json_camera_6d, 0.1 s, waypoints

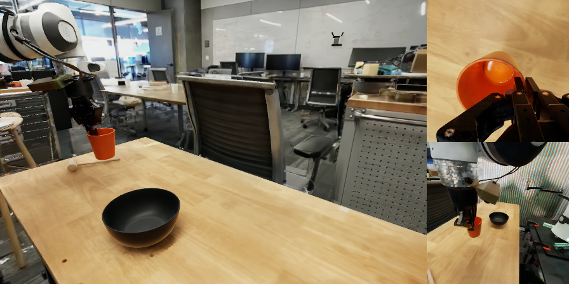R -369 -27 729, 15 95 29, -89 0 46, 6. Camera 389, 0 -94 -33
{"arm": {"position": [-0.369, -0.027, 0.729], "rotation": [-0.440, 0.327, -0.836, -0.886, -0.004, 0.465], "gripper": 0.006}}

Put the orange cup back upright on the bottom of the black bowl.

{"arm": {"position": [-0.351, -0.027, 0.691], "rotation": [-0.418, 0.304, -0.856, -0.898, 0.000, 0.439], "gripper": 0.000}}
